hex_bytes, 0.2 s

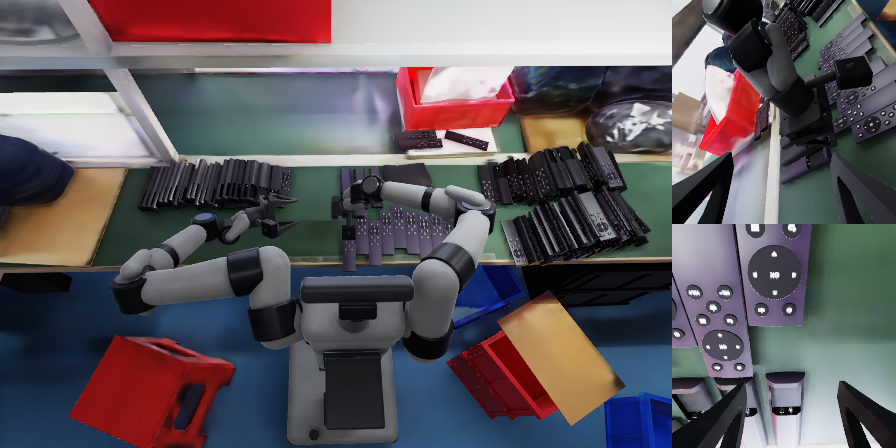R 48 1118 608, -2 98 20, -100 -1 -1, 57. L -109 953 526, 94 20 29, 2 79 -62, 63. Camera 1194, 1 89 45, 100 -1 0

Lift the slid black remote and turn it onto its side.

9668067C17FE88C80F5AC8008008008008008004B4
